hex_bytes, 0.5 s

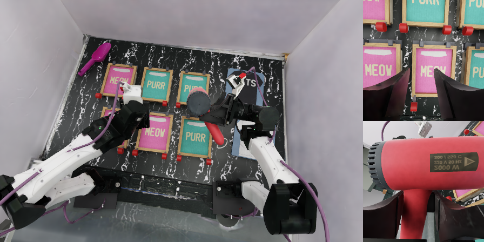R 79 569 202, -98 -7 17, 3 86 51, 54. L -157 688 243, 8 69 72, 100 -4 -8, 47. Camera 856, 1 95 30, 100 -1 0

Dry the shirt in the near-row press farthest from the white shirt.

72D7C591B88270C8239A268C55E7128026D2807732
